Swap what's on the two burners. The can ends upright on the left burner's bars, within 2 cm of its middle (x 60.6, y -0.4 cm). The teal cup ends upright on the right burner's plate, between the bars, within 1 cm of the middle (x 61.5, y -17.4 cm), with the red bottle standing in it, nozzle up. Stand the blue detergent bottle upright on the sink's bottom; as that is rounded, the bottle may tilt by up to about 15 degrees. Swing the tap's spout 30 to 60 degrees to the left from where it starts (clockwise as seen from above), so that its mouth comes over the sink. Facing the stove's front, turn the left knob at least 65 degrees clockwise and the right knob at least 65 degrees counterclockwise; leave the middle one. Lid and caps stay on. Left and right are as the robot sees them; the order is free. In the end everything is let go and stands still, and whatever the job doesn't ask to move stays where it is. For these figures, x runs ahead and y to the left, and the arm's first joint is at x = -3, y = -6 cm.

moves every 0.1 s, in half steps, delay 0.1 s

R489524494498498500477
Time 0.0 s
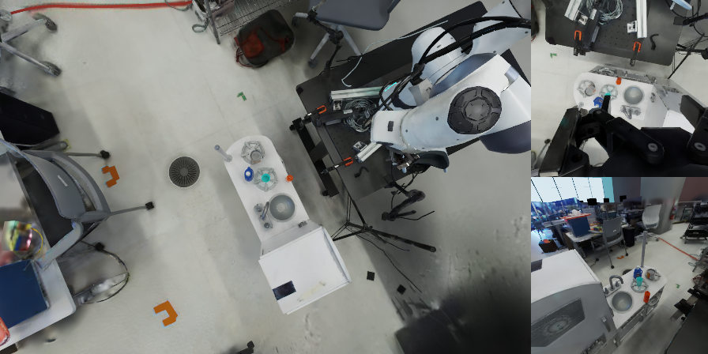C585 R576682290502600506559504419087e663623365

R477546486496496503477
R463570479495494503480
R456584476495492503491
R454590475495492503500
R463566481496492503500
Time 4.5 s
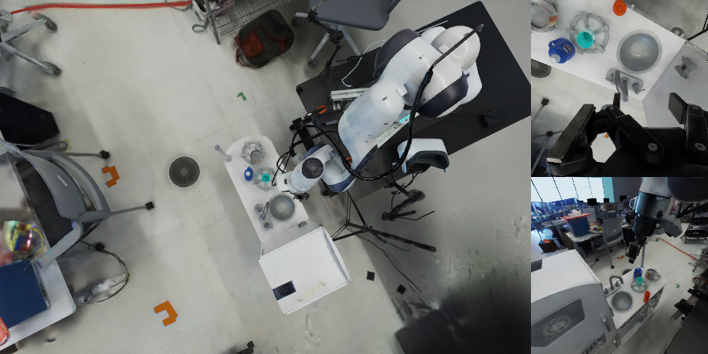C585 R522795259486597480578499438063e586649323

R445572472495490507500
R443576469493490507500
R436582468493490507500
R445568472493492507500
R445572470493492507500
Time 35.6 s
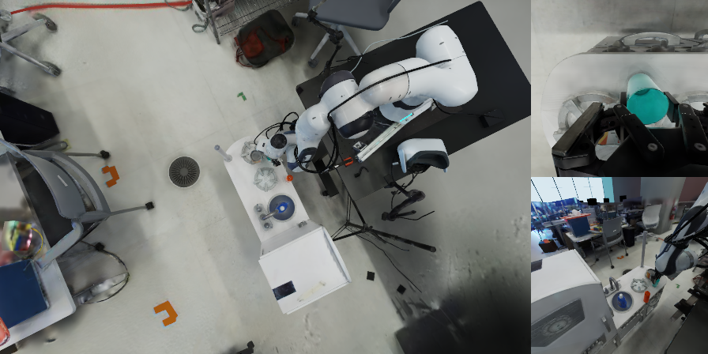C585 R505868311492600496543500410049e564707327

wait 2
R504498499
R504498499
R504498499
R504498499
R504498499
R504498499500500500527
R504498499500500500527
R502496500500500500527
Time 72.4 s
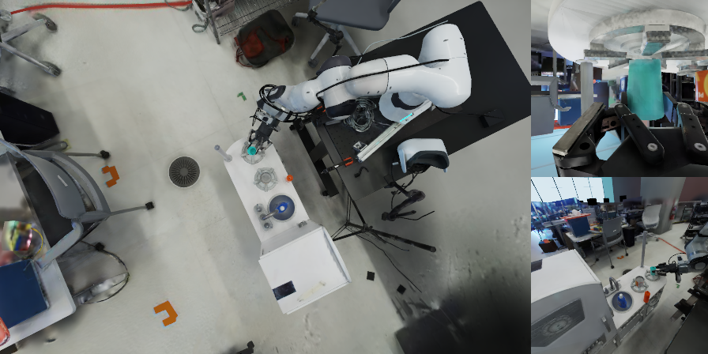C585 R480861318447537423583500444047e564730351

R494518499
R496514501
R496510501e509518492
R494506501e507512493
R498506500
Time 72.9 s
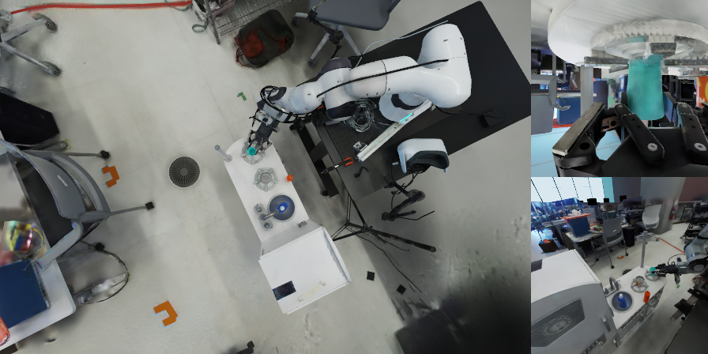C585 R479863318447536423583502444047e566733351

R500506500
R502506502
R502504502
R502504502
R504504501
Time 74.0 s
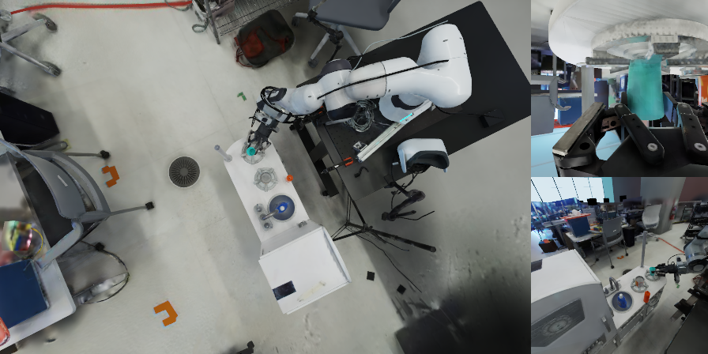C585 R478863318447535423583500444047e566734350

R504504501500500498533
R504502501500500500525
R502500500500500500516
R500498498500500500506
R498482500504498499500
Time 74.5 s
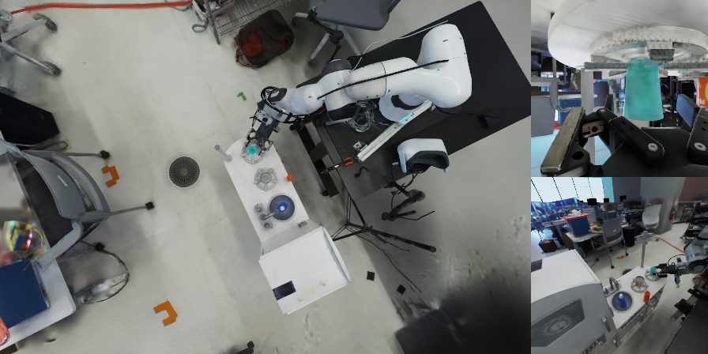C585 R479864318447536423582499443080e566734350

R496464501507496496500
R495446503513494493500e476424460
R495428503516490491500e469398449
R492414502526486487500
R490408502531482483500
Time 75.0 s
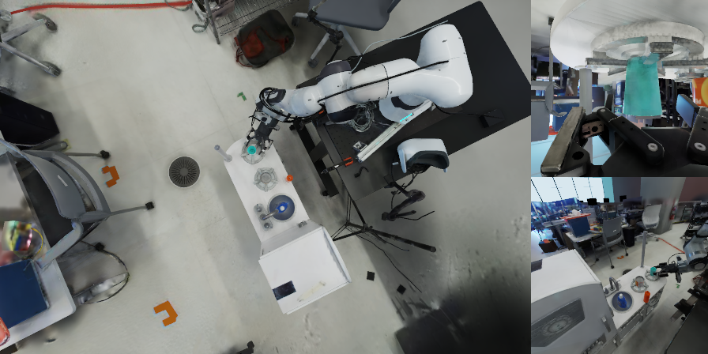C585 R479861319452542423585500448080e565729345

R497412505537478480500
R501416506540478477500
R506424509539480480500
R508432509535482481500
R512448510524488487500
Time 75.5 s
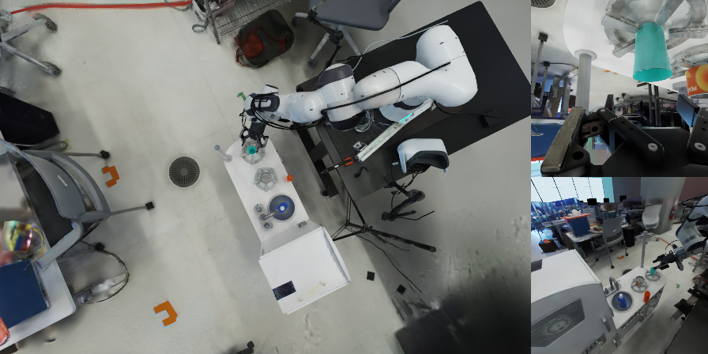C585 R476851318468561428592501460080e562717336

R515462511514494491500
R515474513507500496500
R515480513
R511480512
R506476509
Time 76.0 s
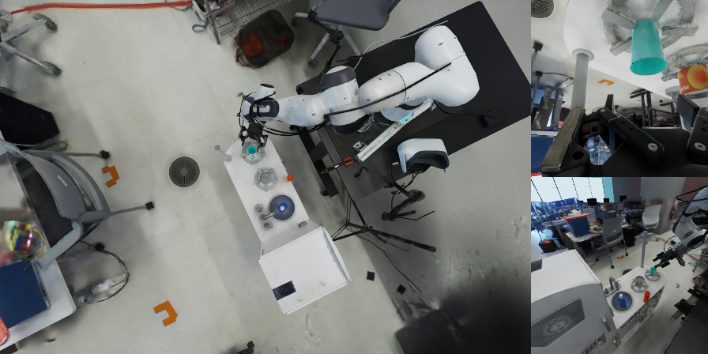C585 R477849319473567431593499463080e563712332

R503476504
R502478500
R501486496
R504494497
hold
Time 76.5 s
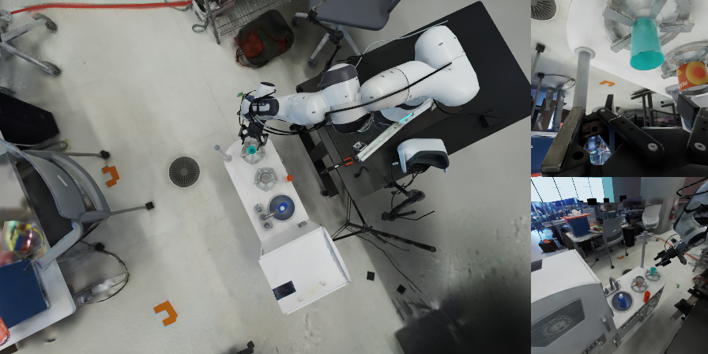C585 R478845320473568432593499463080e562708332

R500506502
R498506502
R496504501
R494502501
R494502501
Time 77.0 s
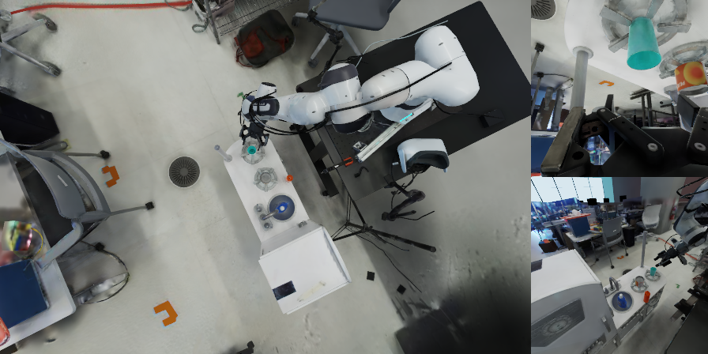C585 R479845319473568432593500463080e562707332

R494502501
R494502501
R494502499
R496502499
R495502497
R496504499
R498504498
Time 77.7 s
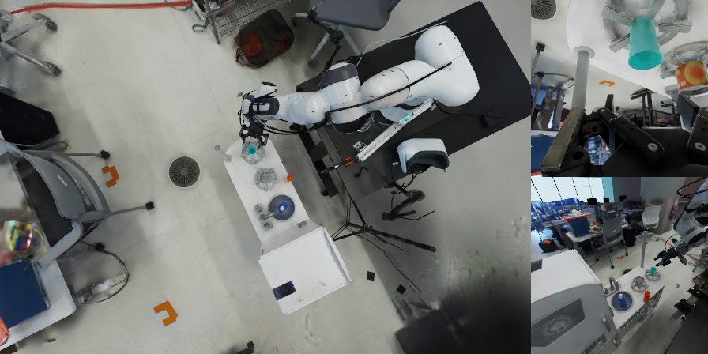C585 R478845320473568432593500463080e562707332

R498504500
R500506500
R500504500
hold
hold
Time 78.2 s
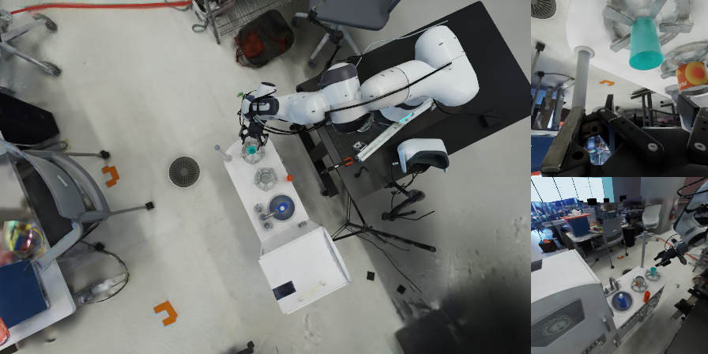C585 R478845320473568432593500463080e562708332

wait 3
R502500500e500500498
R506502499501500496500e500500498
R512504498502502489500e501498496
R522508496503504483500e501496496
R533514493503504477500e502492491
R543516491507506472500e502490489
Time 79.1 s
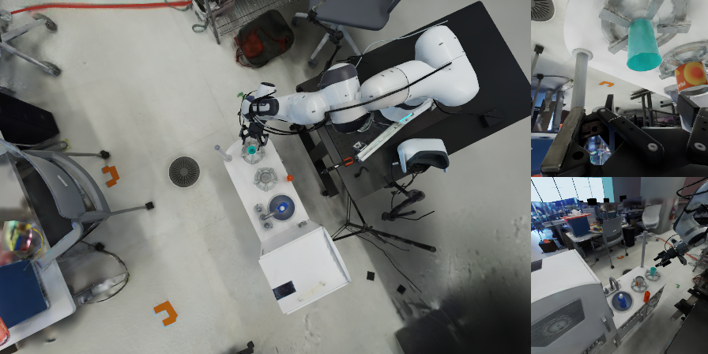C585 R479846319474569432593497462080e562708332

R549518490508508468500e503484487
R557518490511510463500e503480485
R565514489512510459500e504474481
R571510488514512456500e504470479
R575506489517514454500e505462476
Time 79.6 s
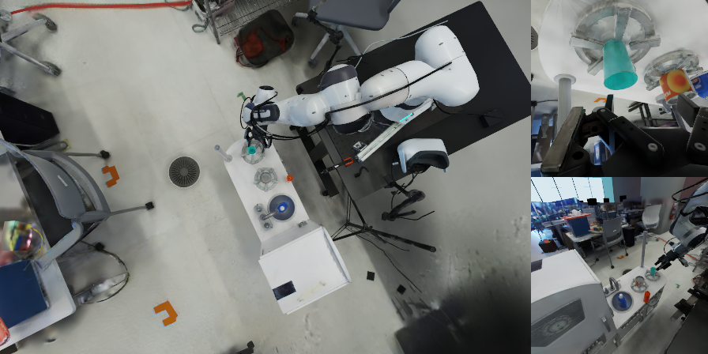C585 R487851318485575435589481458080e563708331

R579502488519516453500e507456474
R584498489523518452500e507452472
R586494491525520452500e509450472
R588492492527520454500e509448472
R588488492530520455500e509446472
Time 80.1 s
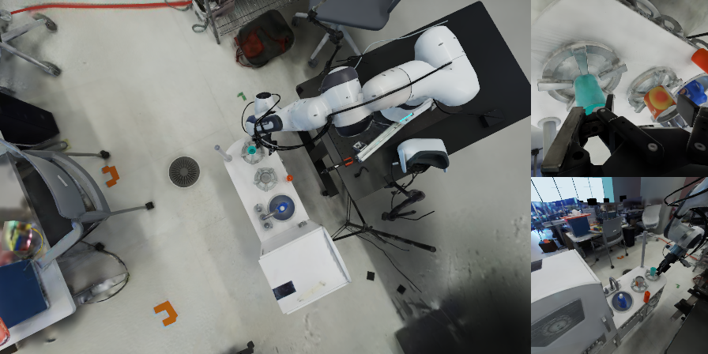C585 R498855316502583445577463447080e563706328

R587486495532522457500e510444471
R583482495535522460500e510444471
R580478494538522464500e512442471
R576476493538522468500e514442471
R572472491539522472500e514442471
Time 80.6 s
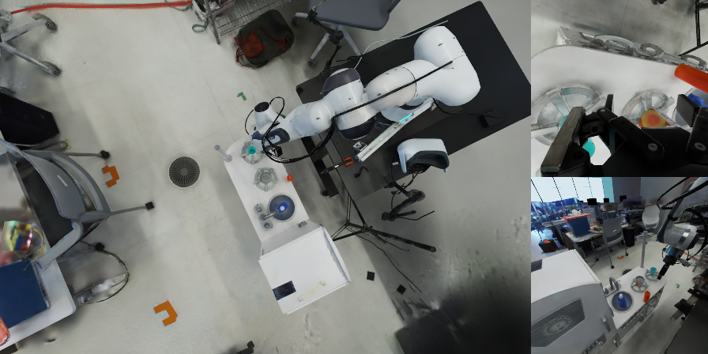C585 R509857314517590460560458431080e564701325

R567470490540522476500e514442471
R563468487539522480500e517442472
R560466484540522484500e517442474
R555464481538522488500e517442474
R551462477535520493500e519442474
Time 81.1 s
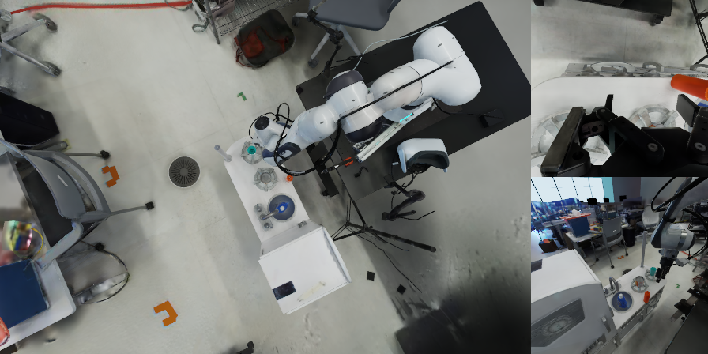C585 R517855311524594478545469416080e566696321

R548460474534520495500e520442476
R545460470531520500500e520442476
R542458467529518502500e520444478
R541458463526518505500e520444480
R541458461524516505500e520446480
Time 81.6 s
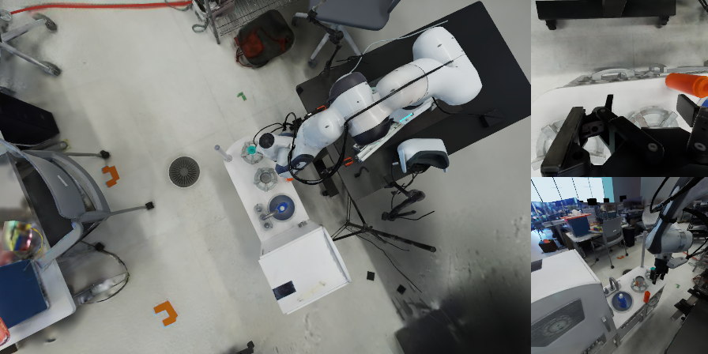C585 R520852303523597492535484407080e568691318

R541458459520516506500e521448481
R538458457518516507500e521448481
R538460457514514509500e519450484
R538460457512512510500e520452486
R541462459510512508500e520454486
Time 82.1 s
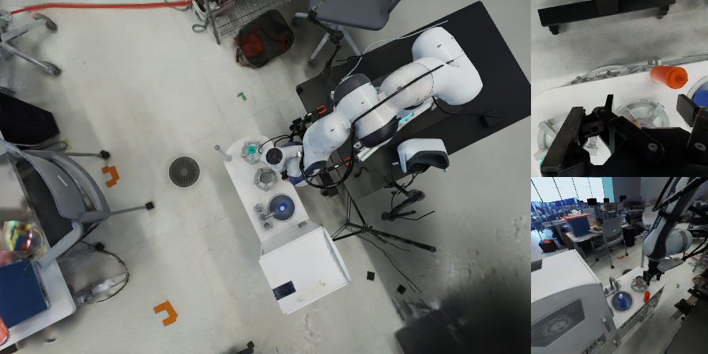C585 R522848293516599499526495404080e570687315

R541462463508512509500e520454488
R540464467507510507500e518456488
R539466472507508507500e518458490
R538468478505506505500e516462491
R537472482505506503500e514464491
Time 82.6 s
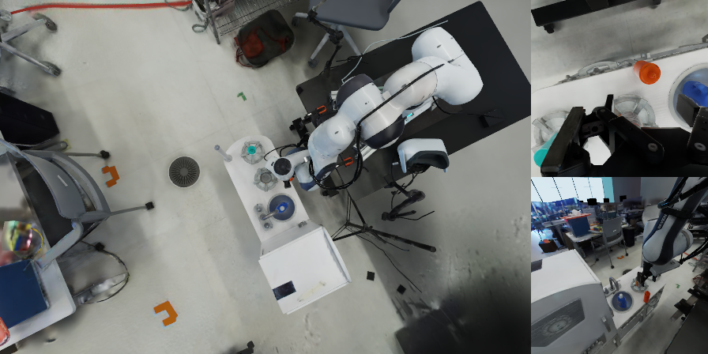C585 R524844284510599500520498402080e572684314

R537474490504504501500e515466493
R532478498e513470493
R529480504e511472496
R528482509
R529482510
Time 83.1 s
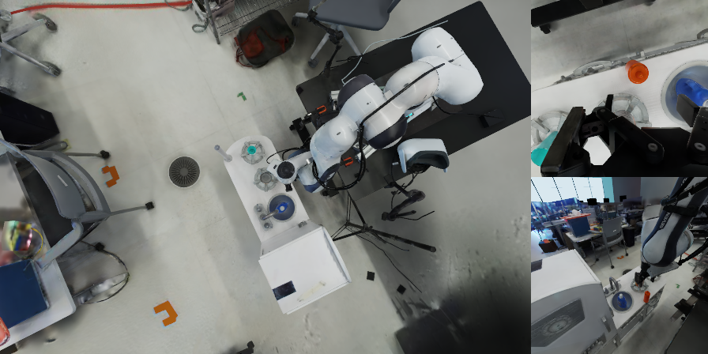C585 R525843280509600499518498402080e573682313

R529484510
R529484510
R526486509
R520488508
R512494508
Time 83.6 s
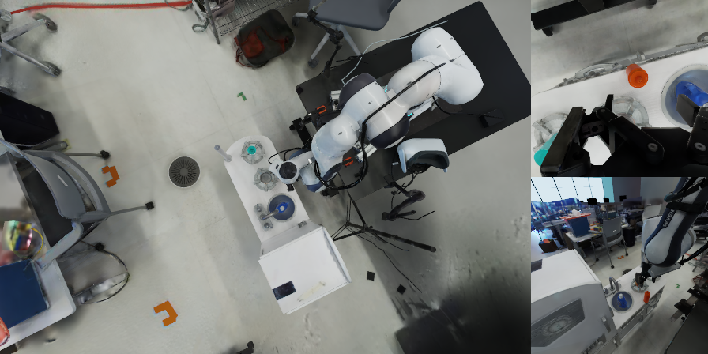C585 R528841281509600501518499402080e573680313

R504498507
R497502505
R495504503
R494504501
R496504499
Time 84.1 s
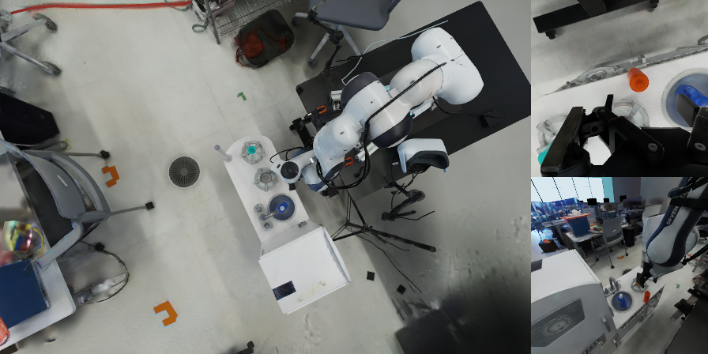C585 R529840282509600502518500402080e574679313

R495504497
R497504496
R497504496
R495504497
R496504499
R496504499
R498518498500490500480
R499530496500482500480
R503550495500470500483
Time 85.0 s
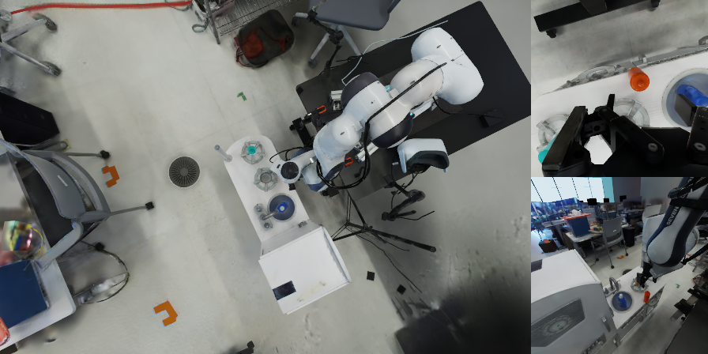C585 R529841282509600502520500402071e574679312

R505564495498460500494
R503576495498460500500
R503576495498466500500
R499564494498476500500
R496556493498484500500
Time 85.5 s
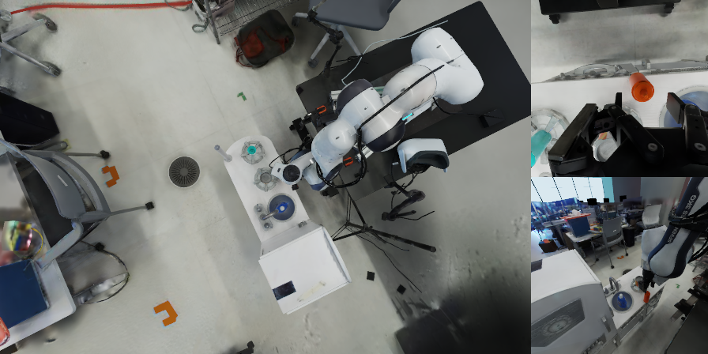C585 R531850282508600505538501407059e573687311

R496546493498490500500
R495540495498492500500
R495534495498494500500
R495532497498494500500
R498530498498494500500
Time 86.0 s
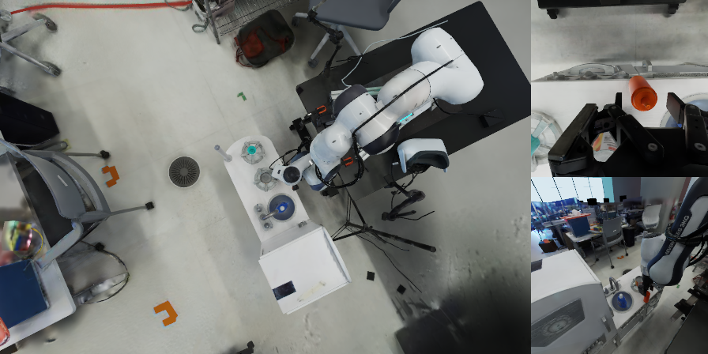C585 R531857282508600505541501409059e572693311

R498530498498494498500
R500530500
R498524498
R498518498
R497512496
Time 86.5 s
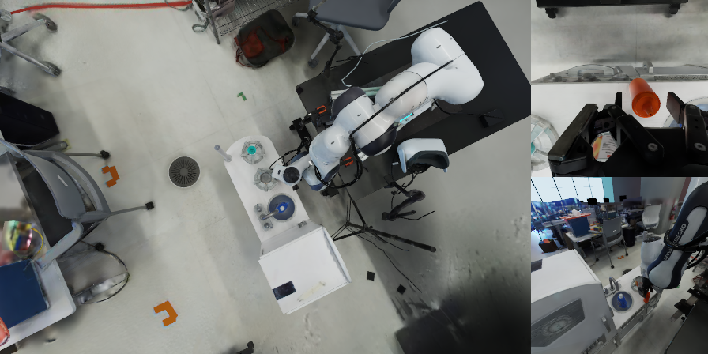C585 R532860282508600505541501409059e572696310

R495510497
R498508498
R498508498
R500508498
R500506498
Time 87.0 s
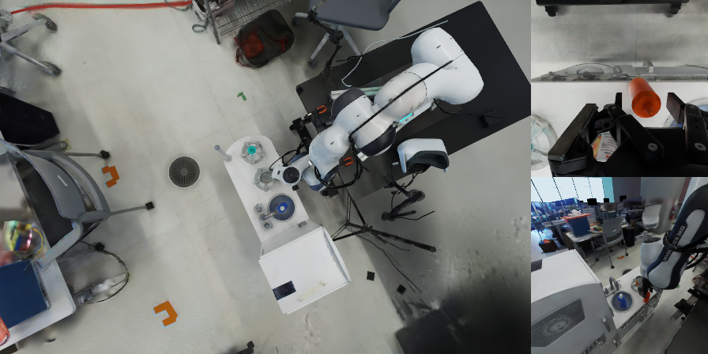C585 R531861282508600505543501410059e572697310

hold
hold
hold
R502498498
hold
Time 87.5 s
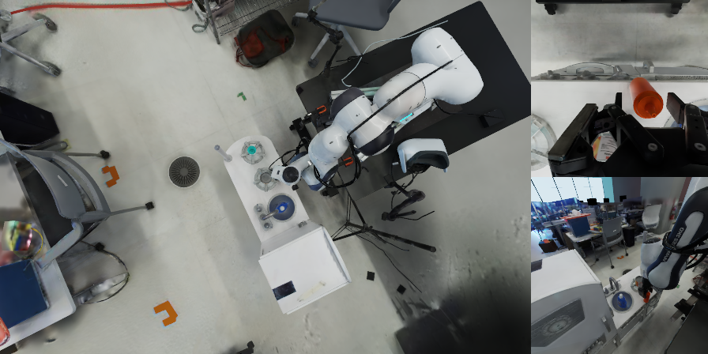C585 R531862282508600504544500410059e572698311

hold
hold
hold
hold
R502498500500502500460
R502498500500502500460
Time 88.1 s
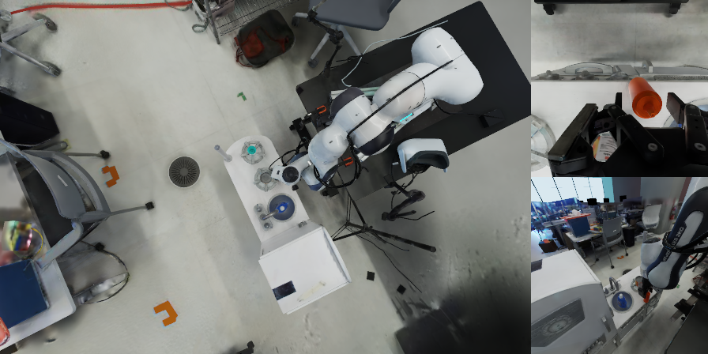C585 R531862282508600504543500410058e572698311

R502498500500502500460
R502498500500500500460
R500498502500500500464
R502498502500500500466
R499480504500500500466
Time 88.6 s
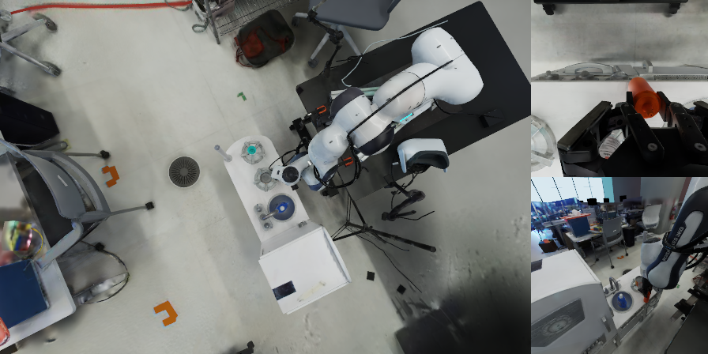C585 R531862282508600504543500410034e572698311

R498464509500500500466
R497446513
R497432517
R500422520
R503420524
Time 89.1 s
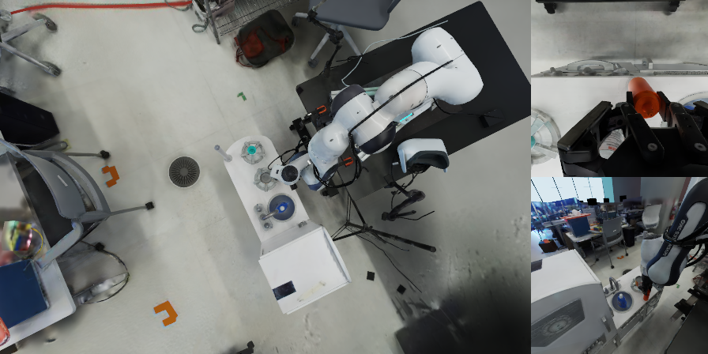C585 R529857282508600503542500409034e571694312

R502416528
R499416533
R481424547
R463434559
R470452553
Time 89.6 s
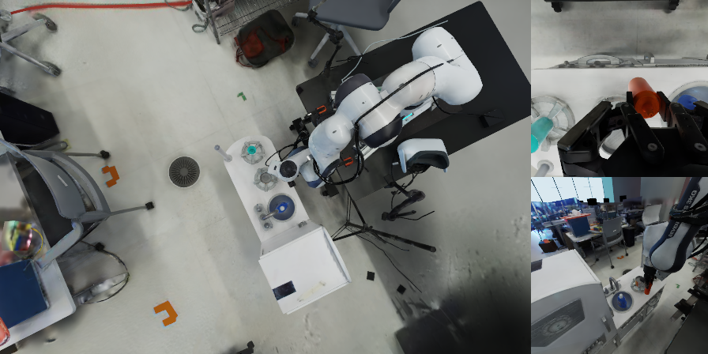C585 R525846285506600502542499409034e571684315

R458466555
R452478557
R455484548
R441486549
R431488551
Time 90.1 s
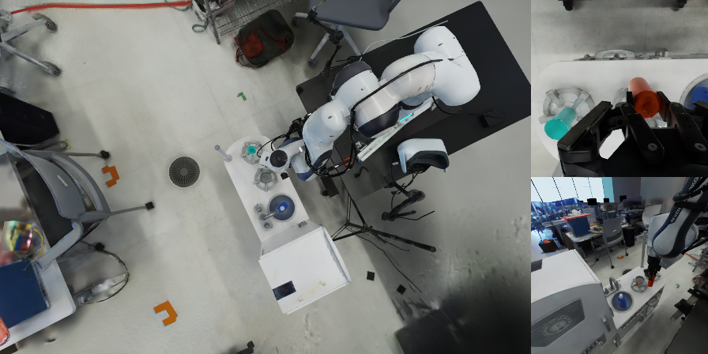C585 R516841295507600502542499409034e568681322

R435490544
R428496547
R424500550
R432506545
R428506547
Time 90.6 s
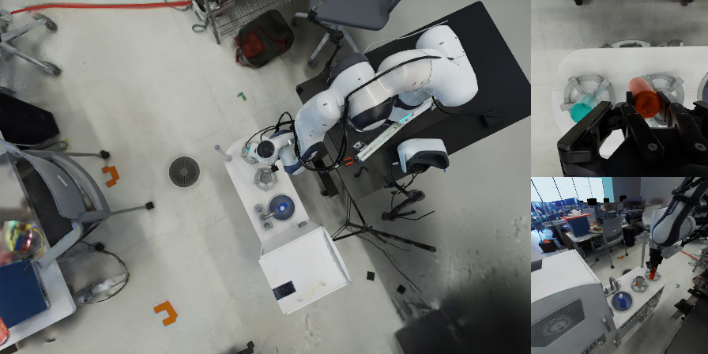C585 R503838304508600502541499409034e565683329

R424508550
R430508545
R430508545
R435508540
R442508536
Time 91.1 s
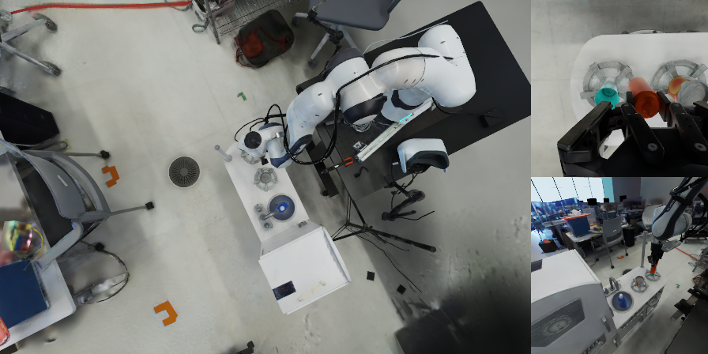C585 R492838311508600502541498409034e563687333

R449508531
R460508524
R467508519504496499490
R471506518504496499490
R475506517506496499490
